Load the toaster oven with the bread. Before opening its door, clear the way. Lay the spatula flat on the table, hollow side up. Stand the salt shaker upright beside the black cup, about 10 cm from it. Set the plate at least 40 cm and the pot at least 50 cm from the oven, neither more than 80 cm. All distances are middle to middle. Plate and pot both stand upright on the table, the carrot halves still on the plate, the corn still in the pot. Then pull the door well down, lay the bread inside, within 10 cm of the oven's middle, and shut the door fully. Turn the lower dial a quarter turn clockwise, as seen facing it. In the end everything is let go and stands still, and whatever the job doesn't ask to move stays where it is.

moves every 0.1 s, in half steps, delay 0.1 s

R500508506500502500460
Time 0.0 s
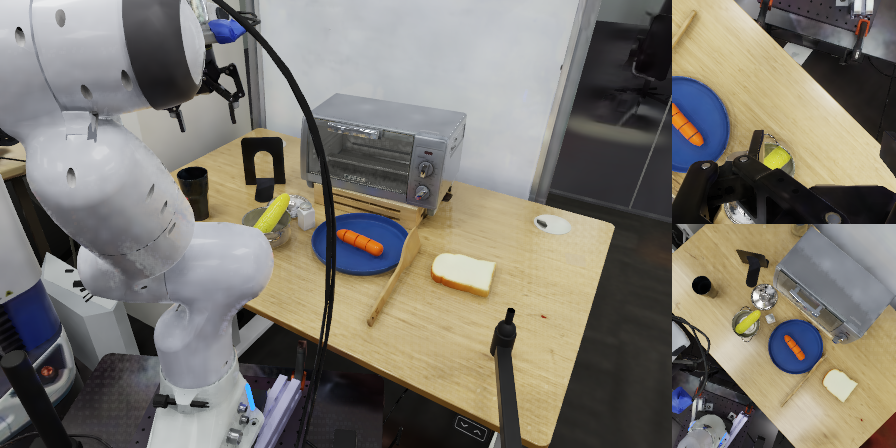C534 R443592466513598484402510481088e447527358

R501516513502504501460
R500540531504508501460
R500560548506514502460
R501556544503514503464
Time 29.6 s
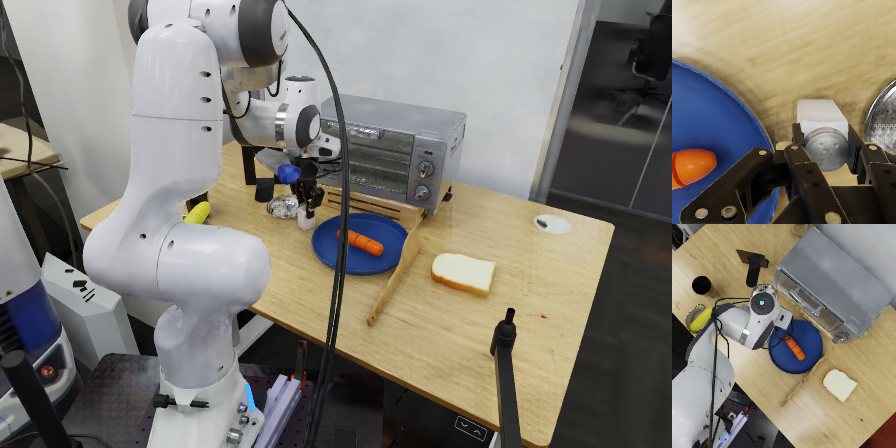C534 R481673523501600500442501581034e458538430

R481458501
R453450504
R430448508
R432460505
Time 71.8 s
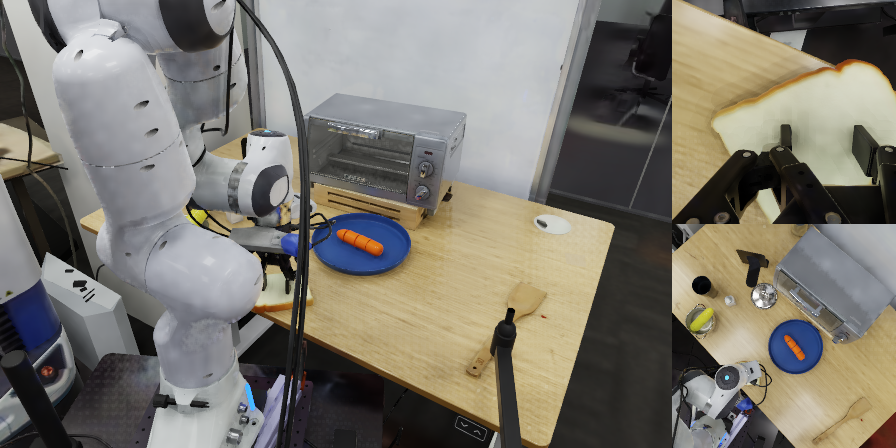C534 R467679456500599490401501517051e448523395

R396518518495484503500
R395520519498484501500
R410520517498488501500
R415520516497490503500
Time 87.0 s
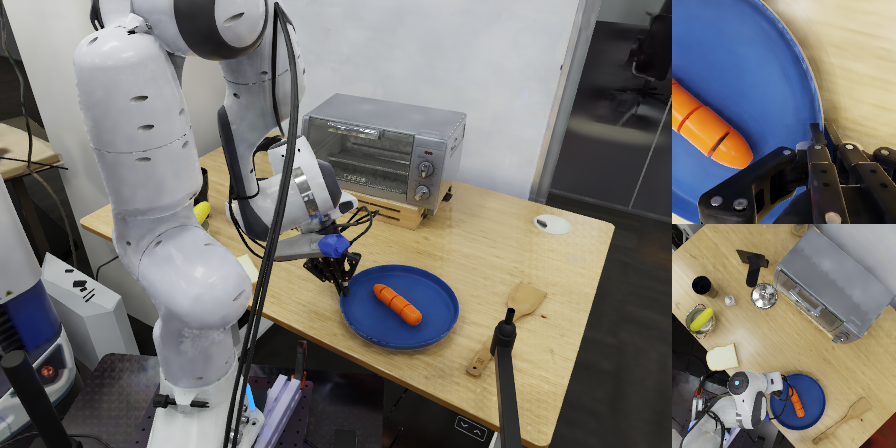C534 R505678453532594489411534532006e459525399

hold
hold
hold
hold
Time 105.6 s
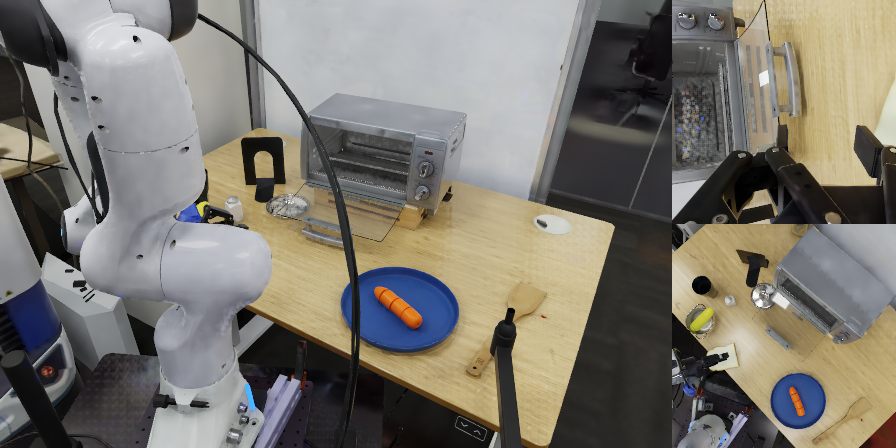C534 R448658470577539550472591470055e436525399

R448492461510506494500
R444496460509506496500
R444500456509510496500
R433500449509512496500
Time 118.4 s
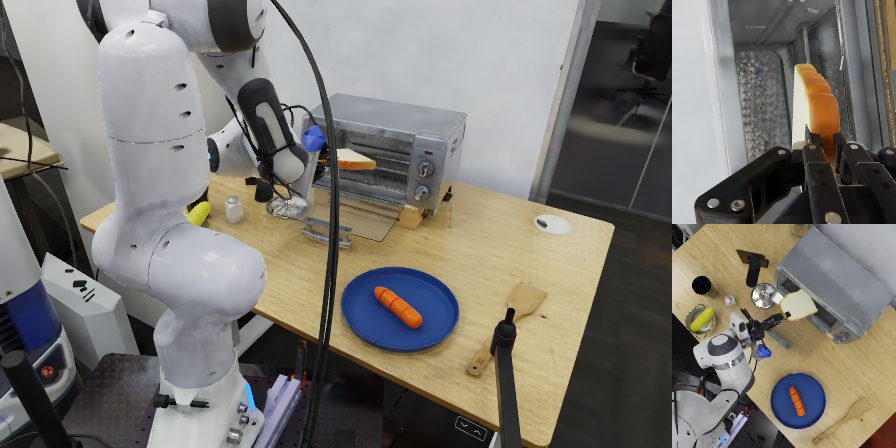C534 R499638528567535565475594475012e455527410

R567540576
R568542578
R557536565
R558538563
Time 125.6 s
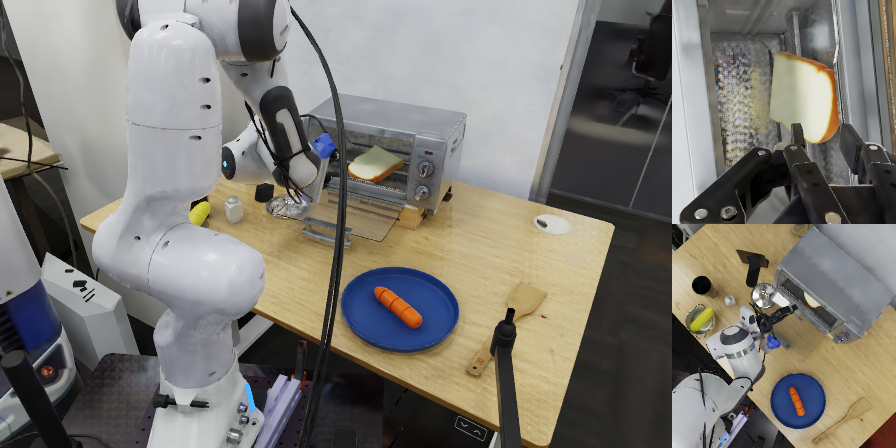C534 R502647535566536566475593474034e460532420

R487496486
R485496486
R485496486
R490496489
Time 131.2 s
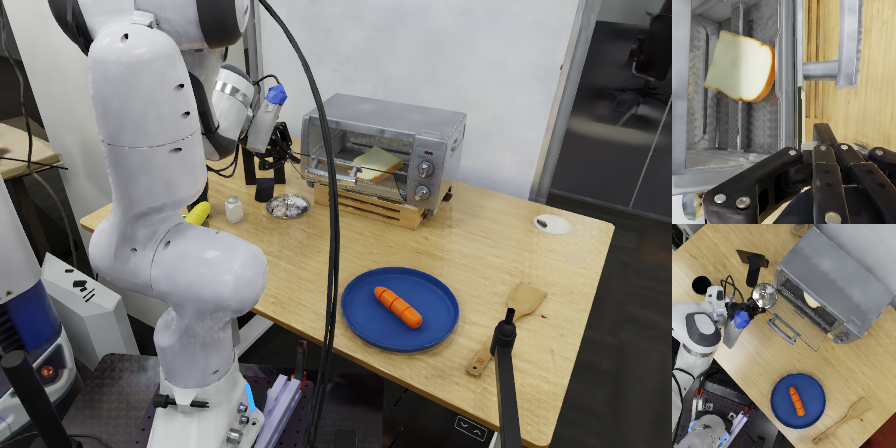C534 R476636526564567537468567433000e449526407

R539466600
R538482597
R536492590
R532498583
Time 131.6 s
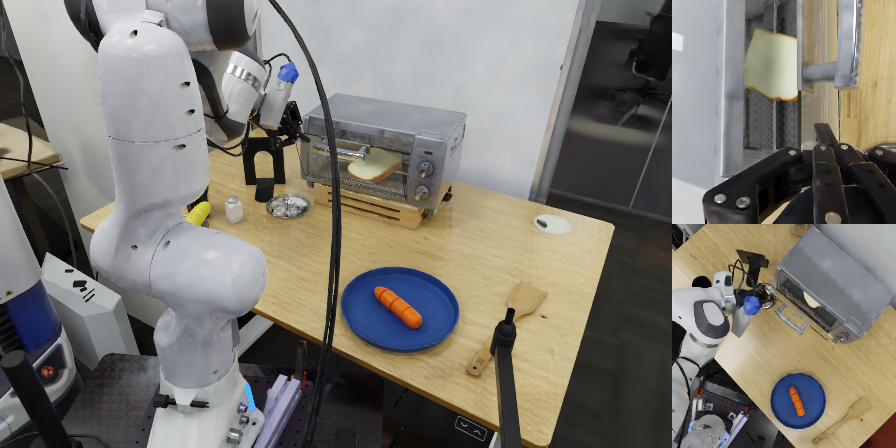C534 R482628538563567539469568433000e452527411

R529504576
R527506569
R525508563
R519508551
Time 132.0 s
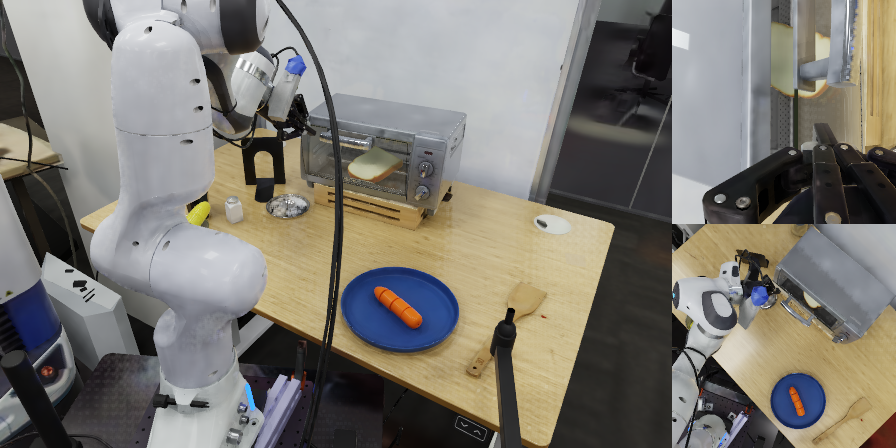C534 R485627544563567539469568433000e454529416

R517510546
R518510542
R518510542
R515510537
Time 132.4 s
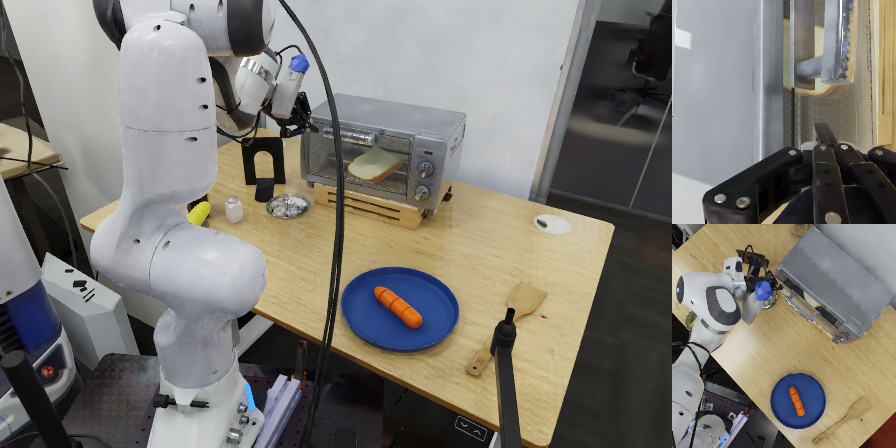C534 R486627547563567539469568433000e455530418

R515510537
R515510535
R515510535
R516510533
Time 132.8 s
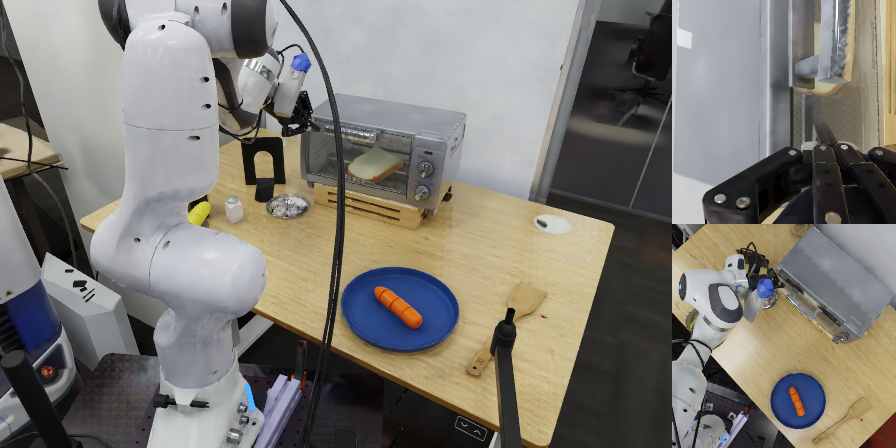C534 R487627550563568539468568433000e456531420

R513510528
R512510526
R510510523
R511510522
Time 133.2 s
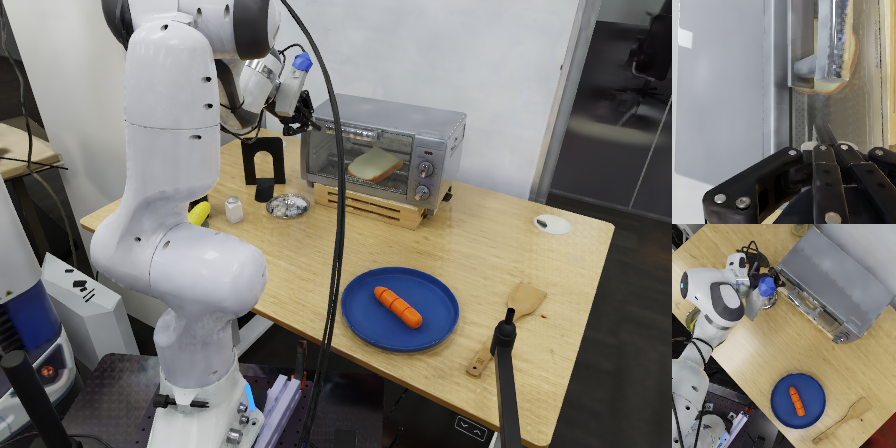C534 R487627550563568539468568433000e456532421

R511510522
R509508519
R507506514
R502504509
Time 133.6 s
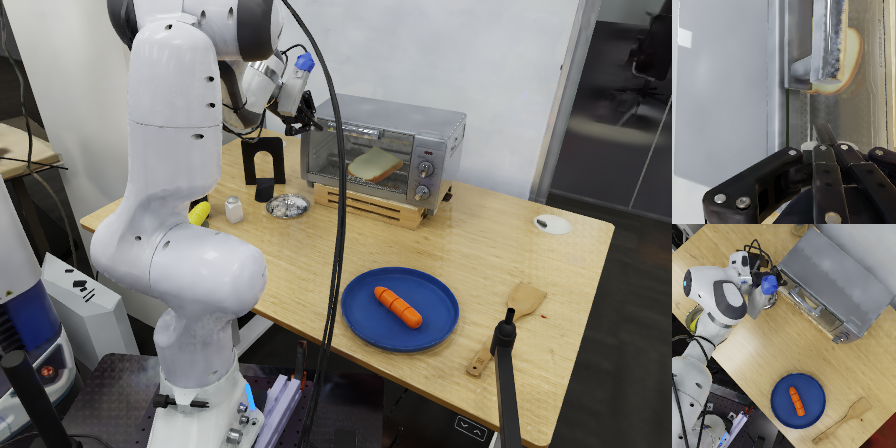C534 R488628552563568538468567433000e457533422

R500502506
R500502506
R496502499
R494500492501498498500
R484498469500498494500
R475496446499496489500
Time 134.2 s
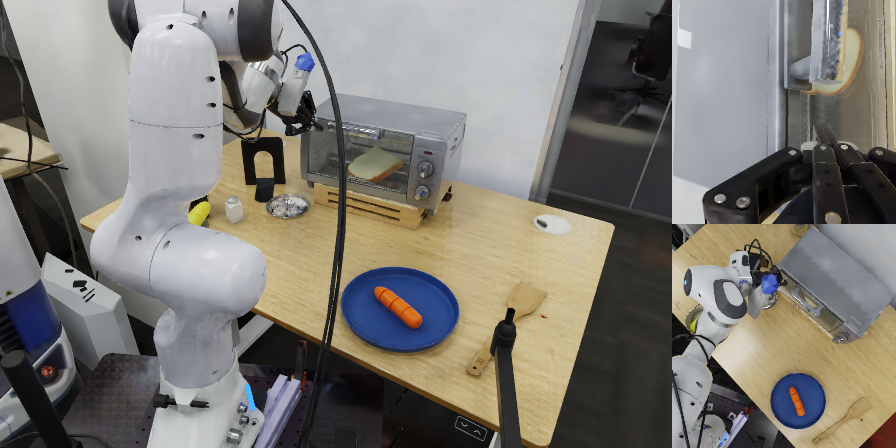C534 R488628552563568538469567433000e457533423

R479496418498492483500
R489492394500492477500
R497486402503494480500
R519488397504494478500
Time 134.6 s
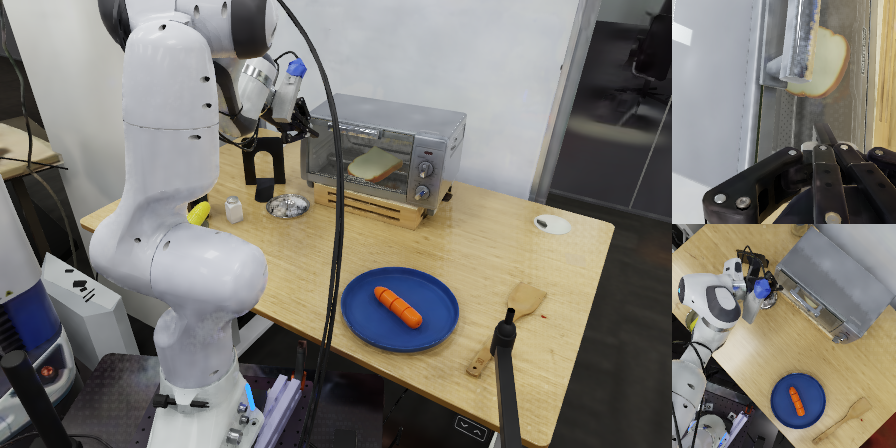C534 R486631546565565539476567429000e455531420

R536492398502492476500
R543498402502492476500
R553506404500492475500
R558512408500490475500
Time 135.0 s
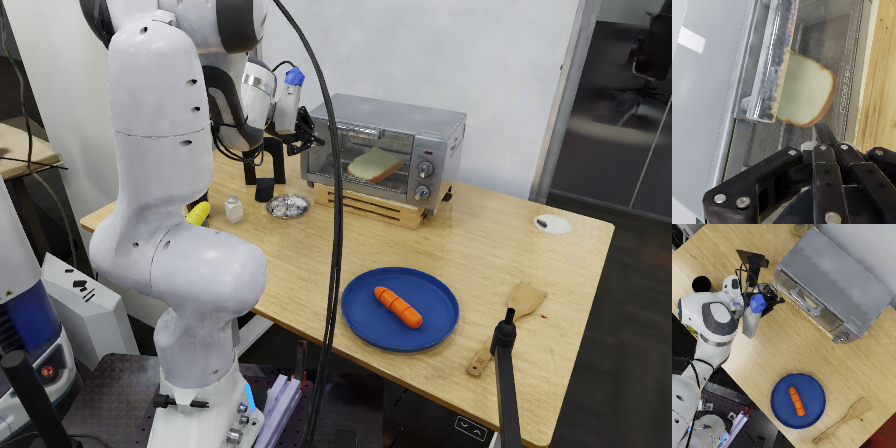C534 R491632535571557541487568428000e454528413

R563514411500490475500
R567518414500488475500
R567522419501488473500
R566522425501488473500
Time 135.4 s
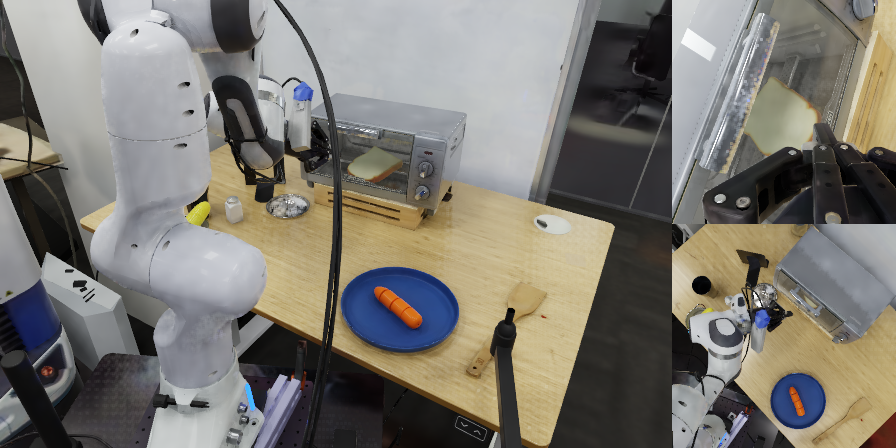C534 R503636525576547544502567426000e454527411

R565526426500488475500
R564530430500488475500
R563534434500486475500
R564540439500486475500
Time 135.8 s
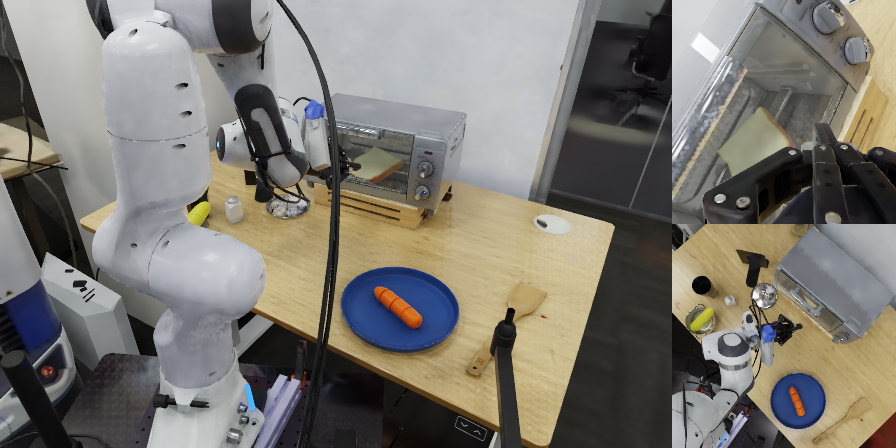C534 R514639518580537548515564425000e456527411

R564544440500486477500
R563546442499486479500
R566546447499488481500
R566544454499488481500
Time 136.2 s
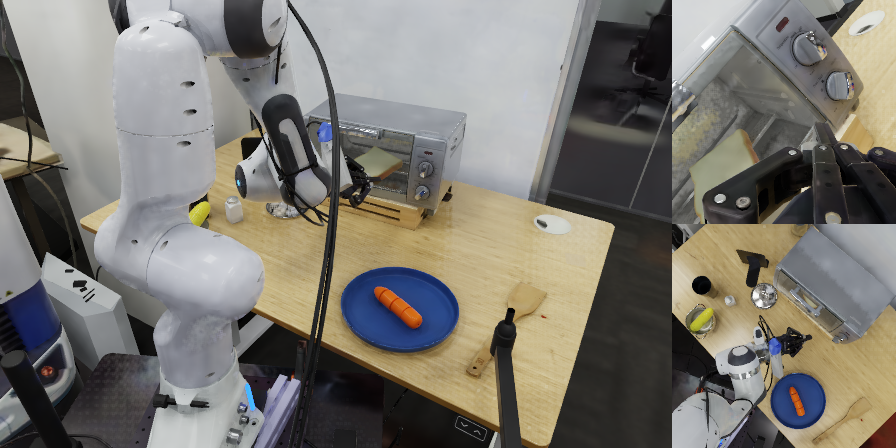C534 R526645511581526552529559425000e461529414

R560542460500488484500
R539534469501490490500
R531530475502492494500
R524524481502492499500
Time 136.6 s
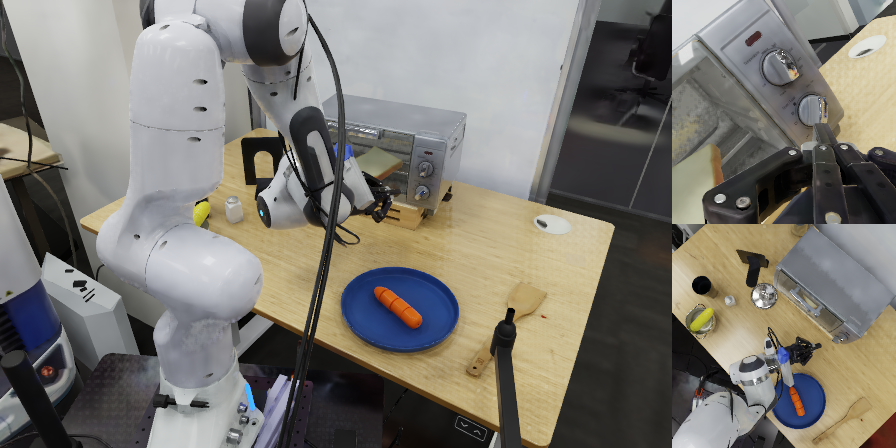C534 R537650506581519555538554425000e466533419

R523520485502494499500
R522518487504494501500
R518516488504494501500
R513516491504494501500
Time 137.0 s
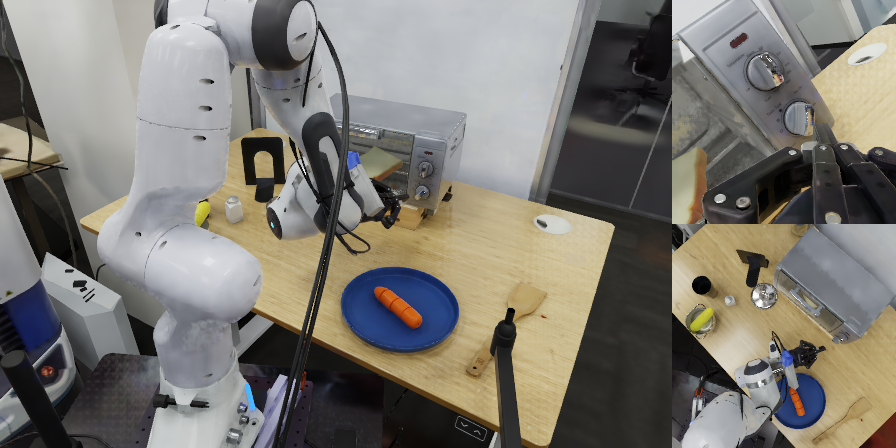C534 R542652505581516557542552426000e469535421

R506514491503496503500
R505514491503496505500
R505512491505496505500
R509512490505496503500
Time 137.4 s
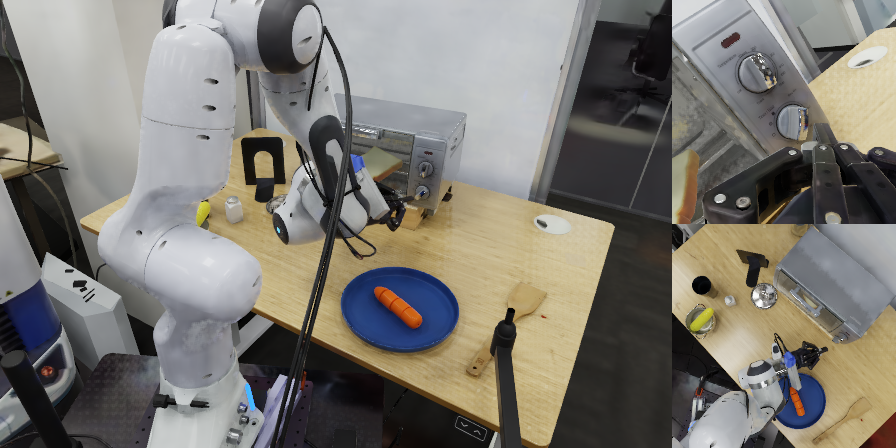C534 R544653505581515557543551426000e471536423

R507512489505496503500e498504506
R503512490505496505500e497502505
R493510494505496505500
R486508496504496507500
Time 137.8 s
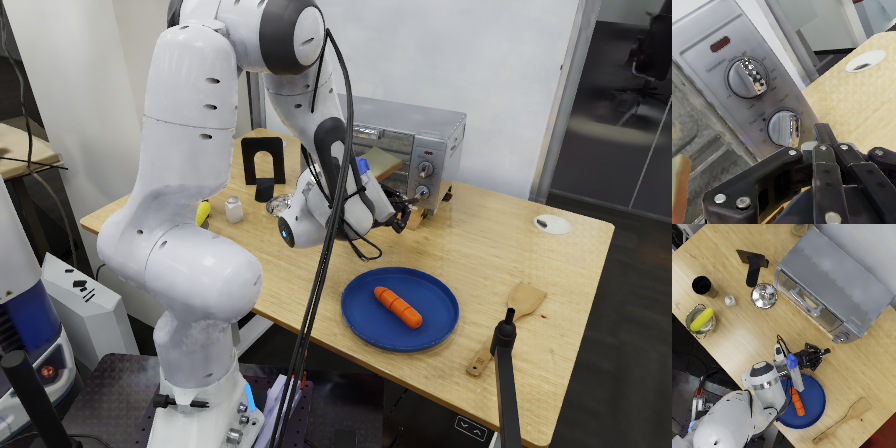C534 R547654504581513557544550426000e472537424

R485506496504496507500
R487506494504496507500
R488506493502496507500
R490506491
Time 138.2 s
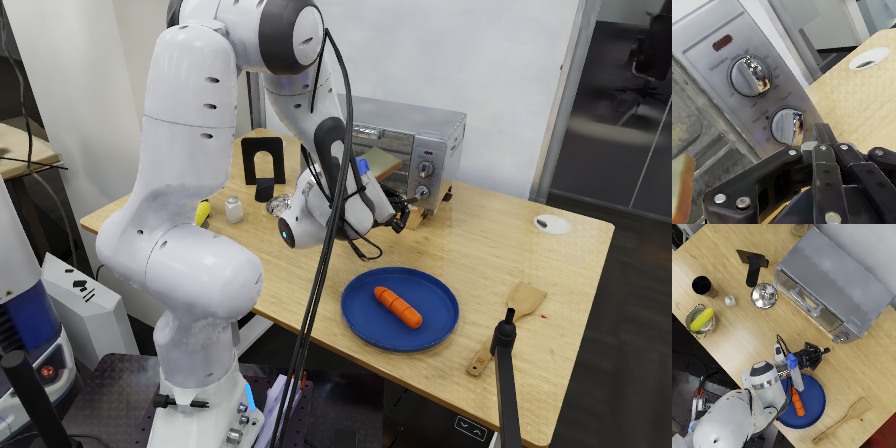C534 R546654505580513558544552427000e471537424

R492504492
R495498495
R497494497
R499492498
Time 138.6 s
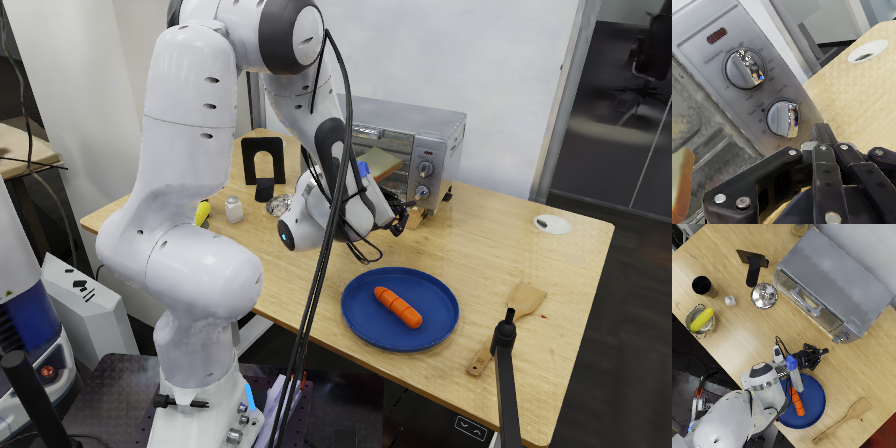C534 R545656504579515559544553427000e471537424

R499492498
R499492498
R499496498
R500498500
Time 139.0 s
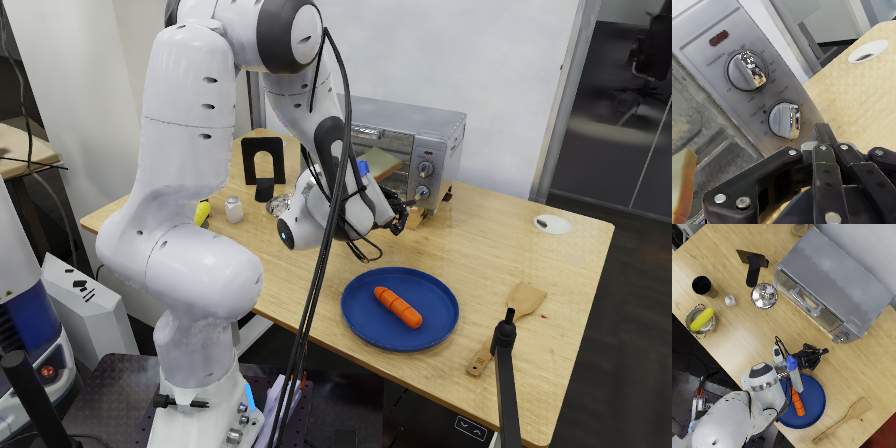C534 R545655504579515559544553428000e471536423

hold
hold
hold
R503502505499500498525
R504502507499500498525
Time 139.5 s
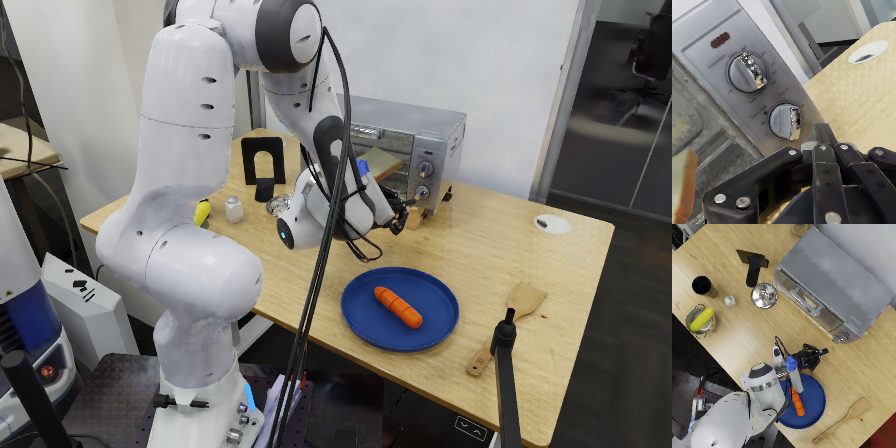C534 R545655504579515559544553428002e471536423

R508502515499500498521
R512504524499500498512
R517504536
R520508543
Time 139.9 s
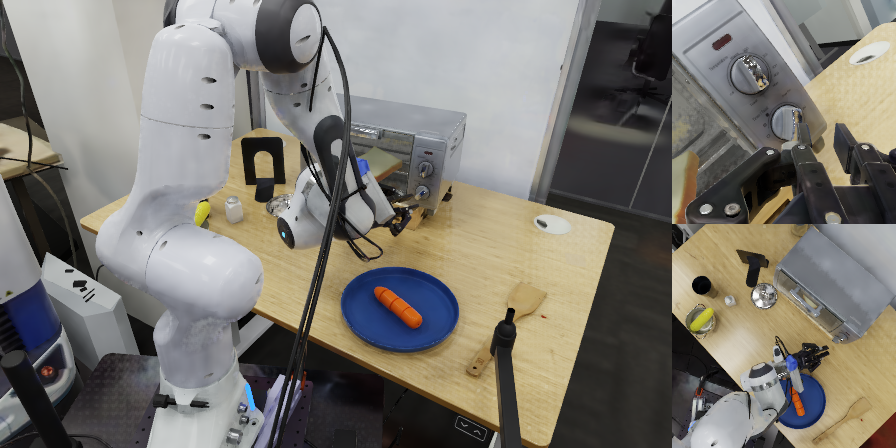C534 R545654505579515559544553428025e471536423

R519514538
R519518536
R518520532
R518520532
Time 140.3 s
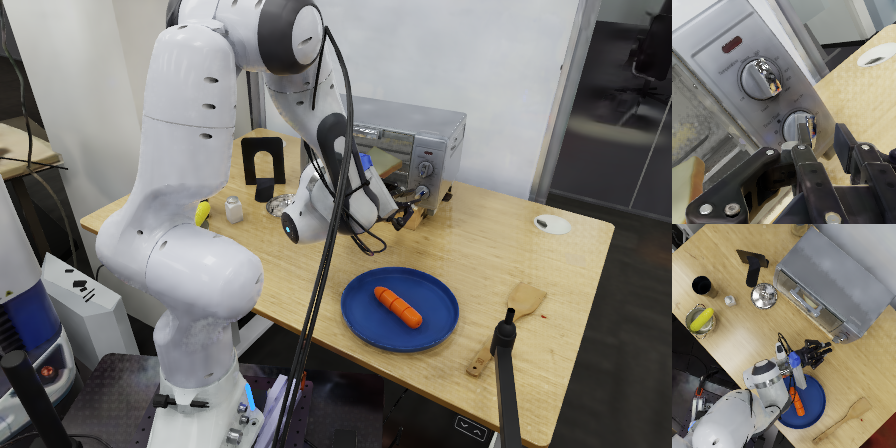C534 R547653508579514560545553428025e471537424

R516520527
R516520527
R516520527e502520530
R514518525e500520529
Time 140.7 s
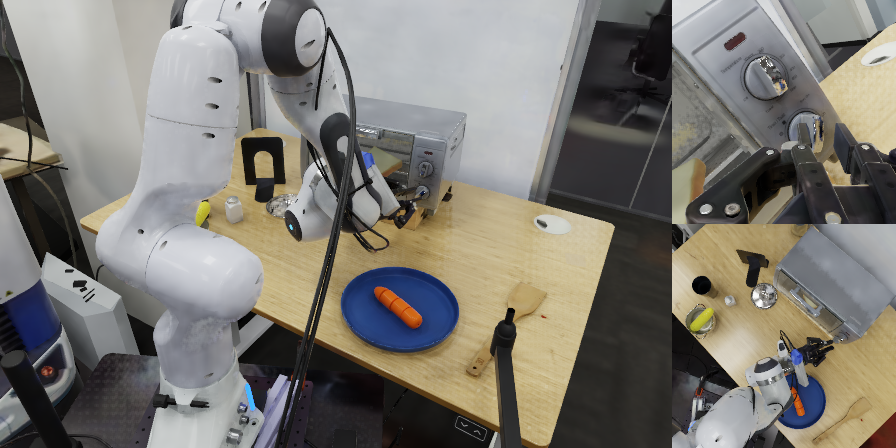C534 R548653511579514560545553428025e472538426

R515518523
R513518520
R512518516
R511518511
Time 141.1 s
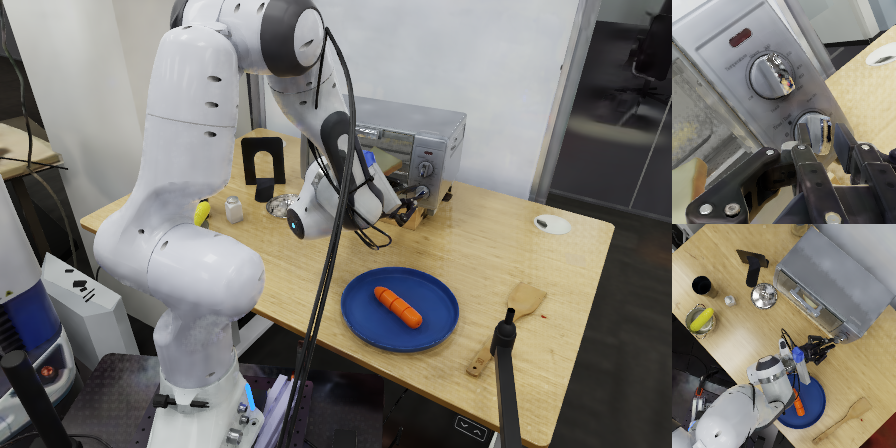C534 R549653513578514560546553428025e471539427

R510518509
R510518509
R510516509
R508516508
